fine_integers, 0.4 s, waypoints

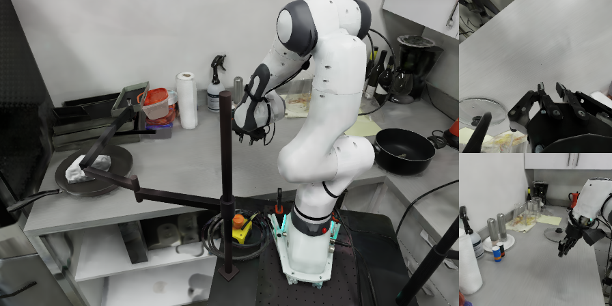R 415 244 129, 20 13 -97, 17 97 16, 37. Camera -639 157 906, 77 12 -62, 15 -99 0
41491,24359,12868,2693,29340,2161,3696

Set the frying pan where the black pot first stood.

38688,40930,11557,-328,29694,4988,5213
